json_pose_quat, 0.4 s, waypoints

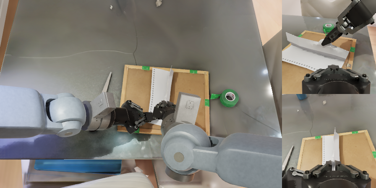R 485 81 82, 60 26 -76, 22 -96 -15, 9. L 456 92 22, 45 -68 -58, -83 -55 0, 0. Camera 133 52 867, 41 12 -91, 34 -94 3
{"right": {"position": [0.485, 0.081, 0.082], "rotation": [0.110, -0.934, -0.078, -0.331], "gripper": 0.009}, "left": {"position": [0.456, 0.092, 0.022], "rotation": [0.216, 0.782, -0.419, 0.407], "gripper": 0.000}}

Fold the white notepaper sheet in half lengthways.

{"right": {"position": [0.481, 0.100, 0.075], "rotation": [0.123, -0.934, -0.073, -0.329], "gripper": 0.000}, "left": {"position": [0.457, 0.092, 0.021], "rotation": [0.215, 0.783, -0.419, 0.406]}}
